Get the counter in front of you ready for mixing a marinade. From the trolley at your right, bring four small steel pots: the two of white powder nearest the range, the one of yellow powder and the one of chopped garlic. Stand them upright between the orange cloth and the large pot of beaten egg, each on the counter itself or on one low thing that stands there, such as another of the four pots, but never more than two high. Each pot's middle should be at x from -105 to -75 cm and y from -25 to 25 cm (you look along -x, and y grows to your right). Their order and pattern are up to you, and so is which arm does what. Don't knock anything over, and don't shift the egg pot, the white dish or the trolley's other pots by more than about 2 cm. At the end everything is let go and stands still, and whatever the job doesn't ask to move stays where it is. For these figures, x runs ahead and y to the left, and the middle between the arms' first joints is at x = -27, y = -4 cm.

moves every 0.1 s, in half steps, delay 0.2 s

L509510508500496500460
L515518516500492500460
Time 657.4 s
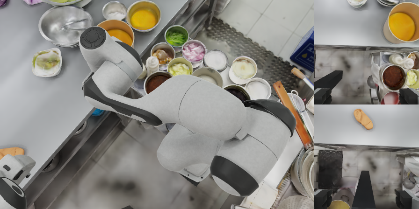C573 R388745255501600501560499580078e479659184 L458741347499600504560498580070e549658273

L531538532500486500465
L547554545500480500487
L558570553499476498507
L563576555499474498500
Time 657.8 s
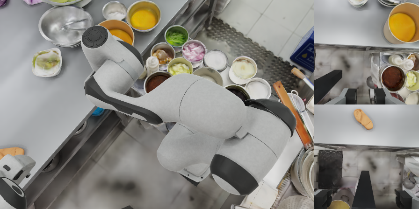C573 R388745255501600501560499580078e479659184 L460744349498600503556498583025e549658274

L561576553499474498500
L563574552500472500500
L563574549500472500500
L565574548500472500500
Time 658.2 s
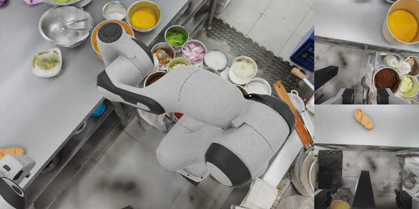C573 R388745255501600501560499580078e479659184 L469755358498600502545499589026e547656278

L565574545500472497500
L567576544500472497500
L565576542500472497500
L568576540499472498500
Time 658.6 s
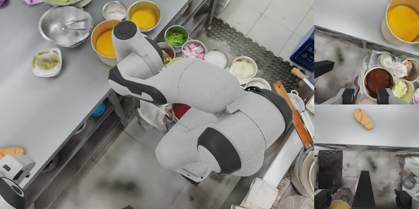C573 R388745255501600501560499580078e479659184 L478764365498600502533499594026e543655283

L571576537499472498500
L572576534499472498500
L574576530500472497500
L575578526500470497500
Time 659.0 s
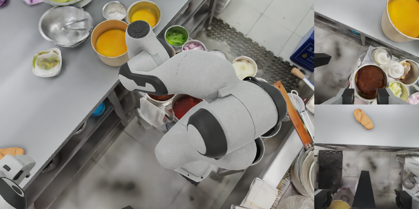C573 R388745255501600501560499580078e479659184 L486773370498600501522500597026e540653289

L576576524500472497500
L576576518500472497500
L579576515500472497500
L580574510500472497500
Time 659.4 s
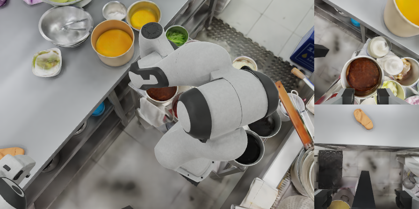C573 R388745255501600501560499580078e479659184 L498784374498600500508500600026e534652298

L582574503500472497500
L583572497500472497500
L581572496499476498500
L580572497499478498500
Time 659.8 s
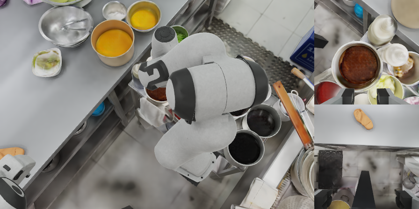C573 R388745255501600501560499580078e479659184 L509793375499600500495500600026e528653307

L556554499500484497500
L552552504502486493500
L549548507502488493500
L549546509501488494500
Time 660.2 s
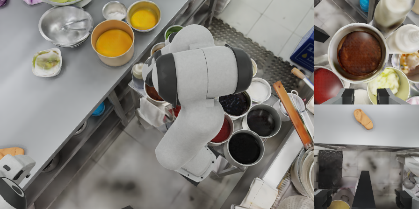C573 R388745255501600501560499580078e479659184 L517800374497600500489500599026e522654315

L539536510499490493500
L537532511498492494500
L533528512499494496500
L530526512
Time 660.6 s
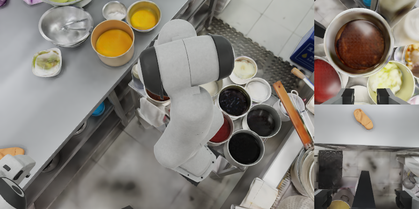C573 R388745255501600501560499580078e479659184 L522805375499600500485500599026e514657322

L527524511
L523522510
L522520508
L520520509
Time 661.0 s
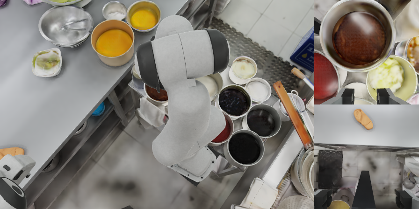C573 R388745255501600501560499580078e479659184 L525808376499600500485500599026e513659327

L522520508
L519518508
L515514506
L511510504e487510516
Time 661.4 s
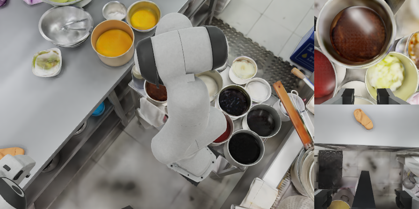C573 R388745255501600501560499580078e479659184 L527809377499600500485500599026e513660329

L507508502e489508512
L506506501
L506506501
L506504501
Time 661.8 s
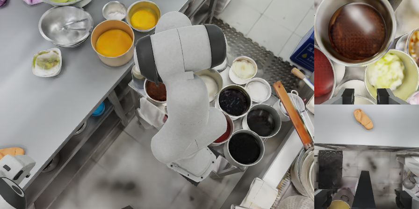C573 R388745255501600501560499580078e479659184 L527810378499600500484500599026e512661331

L504504502
hold
hold
hold
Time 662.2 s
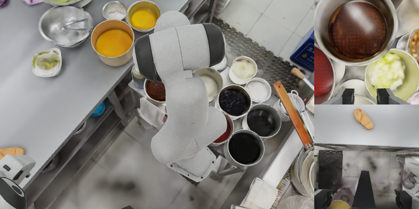C573 R388745255501600501560499580078e479659184 L528811378500600500484500599026e512662331

hold
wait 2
L500510500
L502524499
L502548499
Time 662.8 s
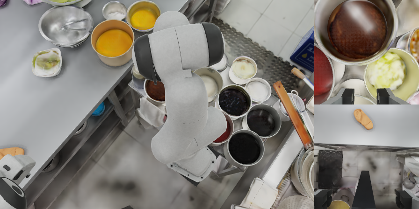C573 R388745255501600501560499580078e479659184 L528811378500600500484500599026e511663333

L503568500
L505580503
L505580506
L505572509
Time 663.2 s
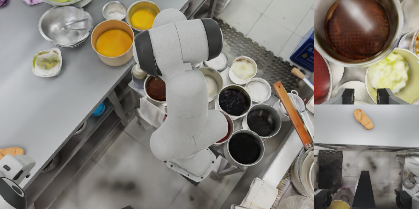C573 R388745255501600501560499580078e479659184 L528818377501600501484500599026e513668341

L500552510
L499542511
L496534511
L495528509
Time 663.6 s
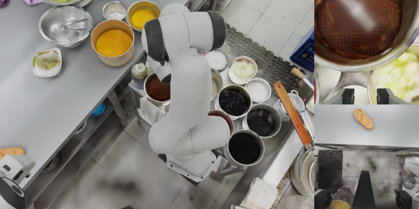C573 R388745255501600501560499580078e479659184 L529825377501600499484501599026e518674350

L498526510
L498522510
L498522510
L498522510e557528523
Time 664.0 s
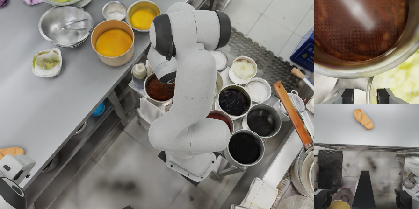C573 R388745255501600501560499580078e479659184 L529829377501600499483501599026e523678355

L496520508
L498516510
L498510510
L498504510
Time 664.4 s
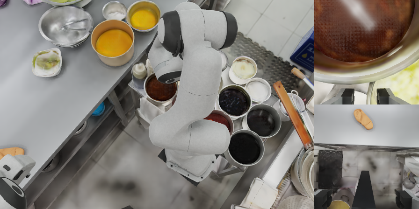C573 R388745255501600501560499580078e479659184 L529832377501600499483501599026e527681357

L495500509
L495498509
L495498509
L498500507
